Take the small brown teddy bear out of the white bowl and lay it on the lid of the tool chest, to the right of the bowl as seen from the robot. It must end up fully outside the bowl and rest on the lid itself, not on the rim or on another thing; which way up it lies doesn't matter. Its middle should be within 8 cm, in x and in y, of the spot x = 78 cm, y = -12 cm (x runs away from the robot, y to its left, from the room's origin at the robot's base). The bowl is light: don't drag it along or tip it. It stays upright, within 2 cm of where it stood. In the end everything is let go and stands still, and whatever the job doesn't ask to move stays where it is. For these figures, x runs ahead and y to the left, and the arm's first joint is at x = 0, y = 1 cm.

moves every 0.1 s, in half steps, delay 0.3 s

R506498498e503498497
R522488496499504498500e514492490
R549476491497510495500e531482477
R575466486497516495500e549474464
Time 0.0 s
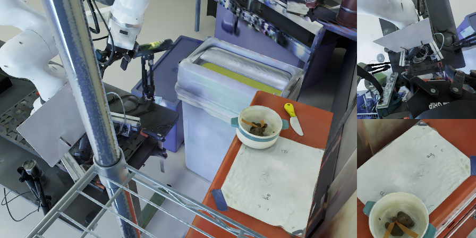C547 R447651437465594504565521573085e364561474

R594460481496520493500e564470452
R611458473496524493500e578470444
R625454465496528491500e588474440
R636458460496534491500e599480437
R649464453495538489500e609488434
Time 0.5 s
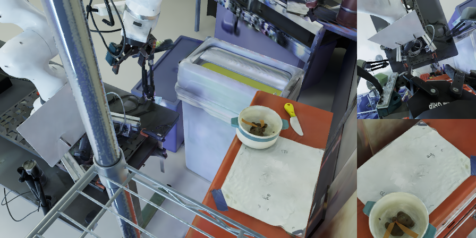C547 R464644434472596506575519563085e373557468

R653472445494540491500e615500435
R655482438494540491500e621510435
R654492435494542491500e622522439
R650504432492544492500e620534444
R640512434492544494500e615544451
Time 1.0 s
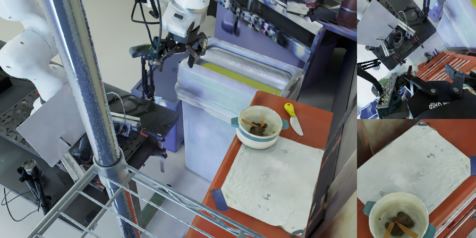C547 R501636422484598508593513533085e398555453

R632522436492542494500e611552456
R620528437492540494500e602558463
R607530445490536494500e589560470
R593530453491532496500e578558475
R577530461493528496500e563554481
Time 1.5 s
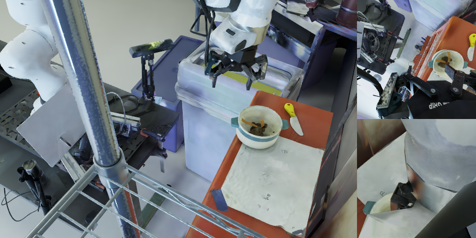C547 R537639405494600506600506493085e427564439

R560526470495522495500e548546487
R542518479495516497500e533532491
R524508490498508499500e520520497
R509502496e508508500
hold
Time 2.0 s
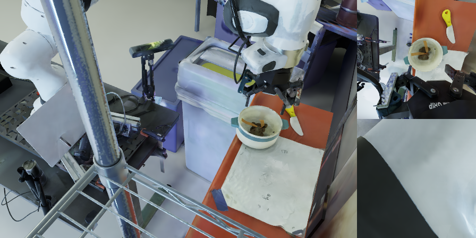C547 R557648394499600501595501467085e444577434

hold
hold
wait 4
R495526512500502500475
R490552523500502500475
R490568525499502498478
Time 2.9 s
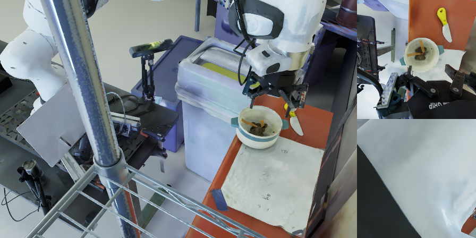C547 R560648393500600500594500465085e446579434

R492558517498502499488
R493538506
R499532502
R501528502
R502522499
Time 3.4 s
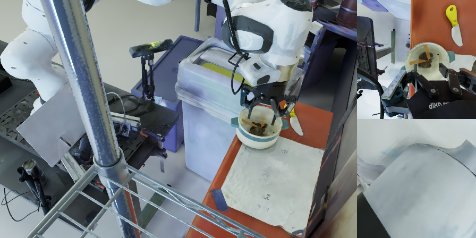C547 R558661398499600500593501464059e445577435

R502520499
R502518499
R502520499
R501518498
R501512498
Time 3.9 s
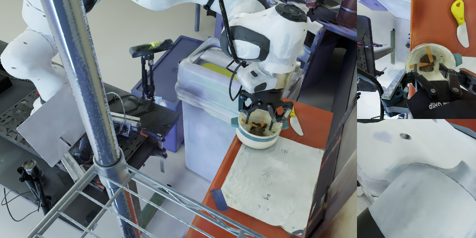C547 R557666398499600500593501464059e445578435

R502512499
R502514499
R502514499
R502508499500502500460
R502502499500502500460
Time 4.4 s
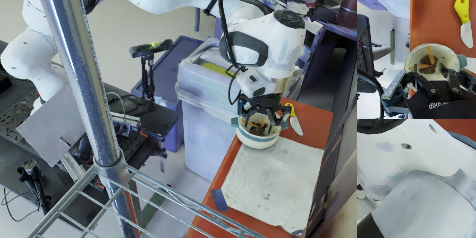C547 R557670398499600500593501464059e446578435

R502500499500500500460
R502500499500500500460
R500502500500500500460
R500502500500500500461
R500502500500500500461
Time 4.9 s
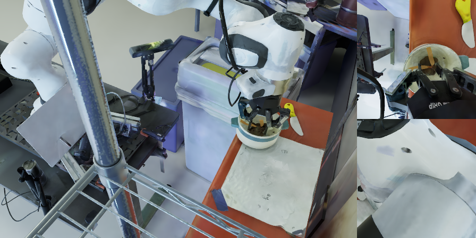C547 R557671398499600500593501463039e446578435

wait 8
R500458500
R500414500
R493384481
R484392463
R480448439499500498490
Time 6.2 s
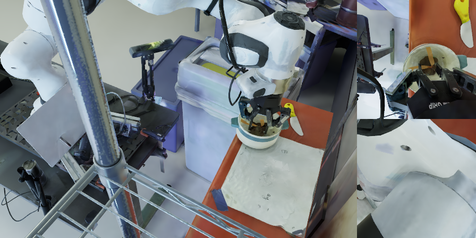C547 R558665398500600500593500463039e445578434

R481480435
R480494439499498496490
R480490439499498496490
R479490437498500494490
R477492438
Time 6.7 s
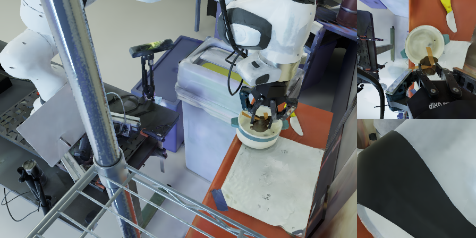C547 R554651385501600499593499463039e442576432

R479492437499500496490
R479492437497498497490
R483494436497498495490
R481496435
R479494435499500496490
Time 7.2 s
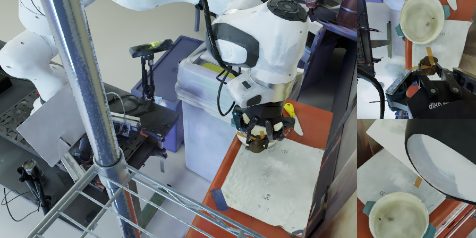C547 R548650366504600497593495463039e440577427

R481492435498500494490
R483492436
R481492437499498496490
R483492436499498496490
R481498437499500496490
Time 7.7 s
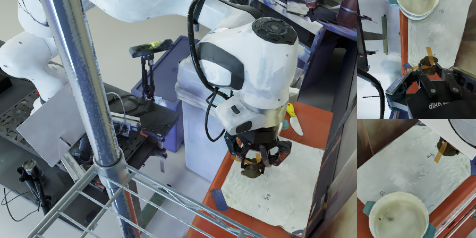C547 R542651348508600495592491463039e439578421

R483502436498500494490
R486508438
R492528454
R499544471
R504550482
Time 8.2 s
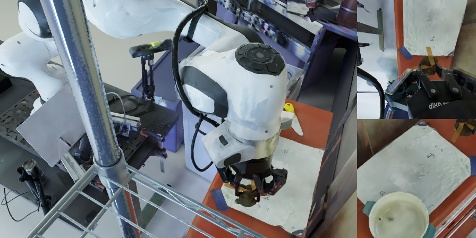C547 R537653331511599493592487463039e439583415

R501526487
R498516494
R502516501
R504524501
R504518499
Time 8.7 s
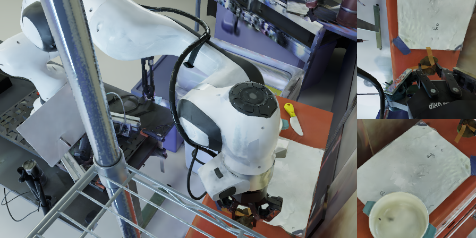C547 R537663326511599493592487463039e441588411

R502508501
R502506501
R502508501
R502502501
R502500501
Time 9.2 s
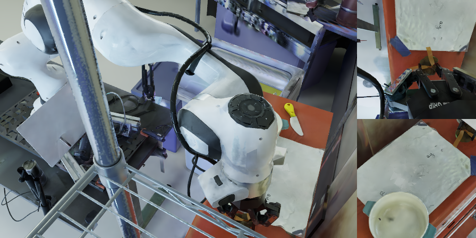C547 R537669326511599493592487463039e442589410

R502502501
R502504501
hold
R502496501
R502496501
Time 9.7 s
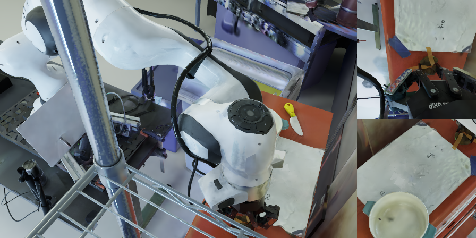C547 R537672325511599494592487463039e442590410

R502496501
hold
hold
hold
hold
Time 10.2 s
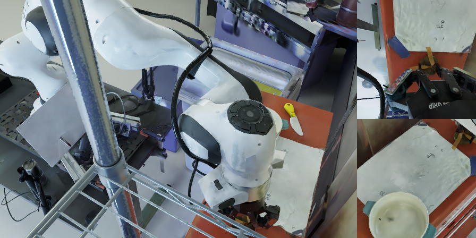C547 R538672326512599494592487463039e442590410

hold
R498498501498500501533
R498498501498500501533
R498494501500500500540
R500492500500500500538
R496470501500500500529
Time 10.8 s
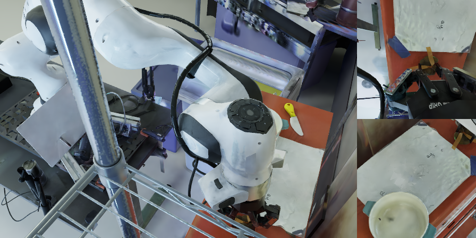C547 R538671326512599493592487464043e442589410

R495448503500500500520
R489418507500500500510
R487408507
R491446504
R496488501
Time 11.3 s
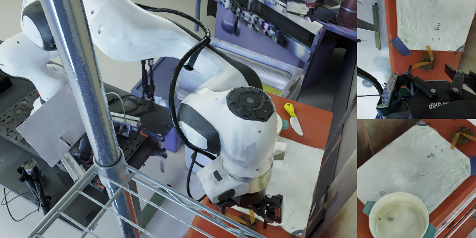C547 R537663326512599493592486464084e441587412

R503514495
R503506495
R499494498
hold
hold
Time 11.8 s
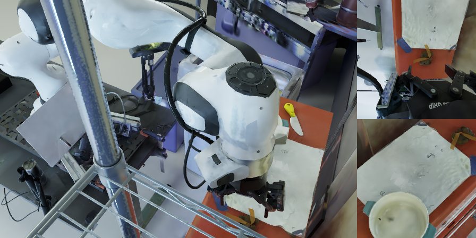C547 R536655327512599493592486464085e439584413

hold
hold
hold
hold
hold
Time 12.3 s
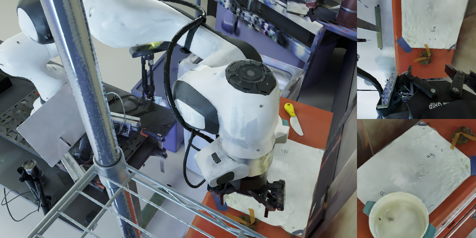C547 R535654327512599493592486464085e439584413

hold
hold
hold
hold
hold
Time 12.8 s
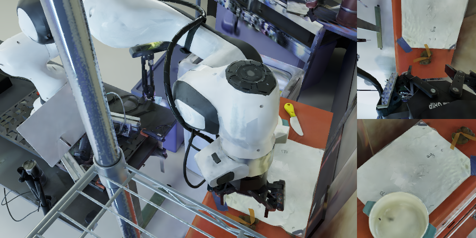C547 R536654327512599493592486464085e439584413

hold
hold
hold
hold
hold
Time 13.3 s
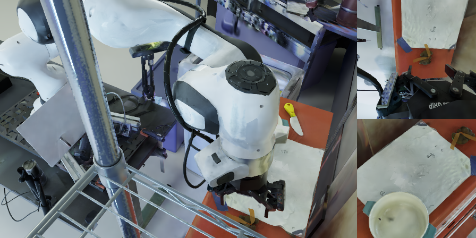C547 R536654327512599493592486464085e439584413

done
